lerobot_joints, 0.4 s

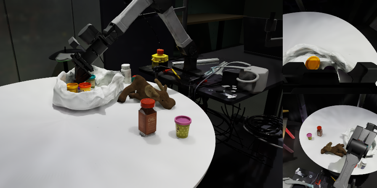R joints -13 126 83 1 4 3, 533 -130 48, 71 -23 -67, -30 -95 0, 58. Camera 918 874 414, -54 -76 -37, -82 58 0
{"j1.pos": -12.8, "j2.pos": 125.8, "j3.pos": 83.3, "j4.pos": 0.7, "j5.pos": 3.7, "j6.pos": 3.1, "grip.pos": 78}

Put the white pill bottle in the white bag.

{"j1.pos": -14.7, "j2.pos": 104.2, "j3.pos": 78.3, "j4.pos": -17.5, "j5.pos": 1.3, "j6.pos": 1.3, "grip.pos": 100}
